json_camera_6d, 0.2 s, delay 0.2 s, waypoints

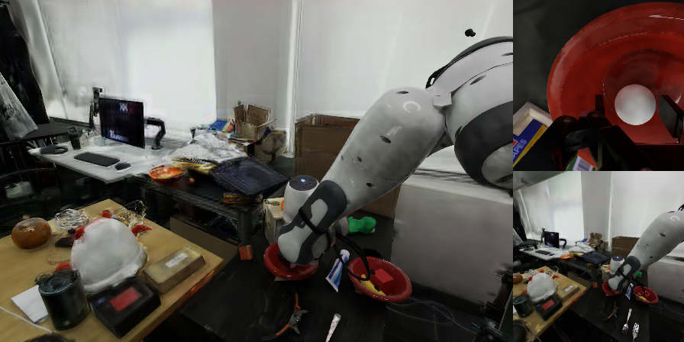R 122 294 831, 2 78 63, -72 45 -53, 54. Camera 620, 1 -93 -37
{"arm": {"position": [0.122, 0.294, 0.831], "rotation": [0.697, 0.439, -0.568, -0.717, 0.449, -0.533], "gripper": 0.054}}

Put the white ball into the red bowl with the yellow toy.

{"arm": {"position": [0.116, 0.303, 0.835], "rotation": [0.698, 0.434, -0.570, -0.717, 0.432, -0.548], "gripper": 0.054}}
